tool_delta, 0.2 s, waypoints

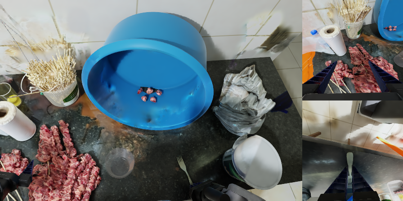R 290 944 81, -9 97 22, -92 0 -39, 12. L -364 763 139, 7 58 81, 99 2 -10, 103. Camera 959, 10 89 45, 99 -12 0

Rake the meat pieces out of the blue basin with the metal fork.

R501500500500500500488
